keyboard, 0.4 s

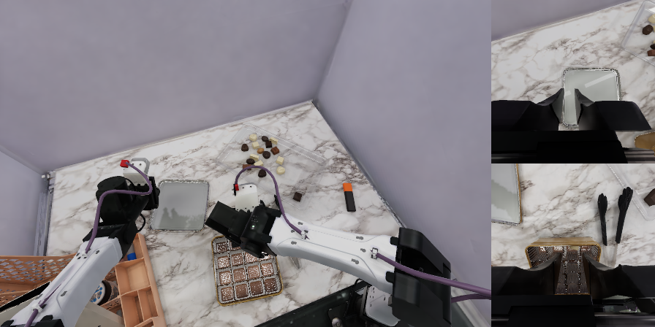R 3 668 175, -7 89 46, 99 -1 17, 45. L -300 659 308, 1 53 85, 100 0 -1, 26. Camera 756, 0 85 52, 100 1 0

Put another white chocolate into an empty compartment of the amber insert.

R> d20 r5 w48 k1 e5
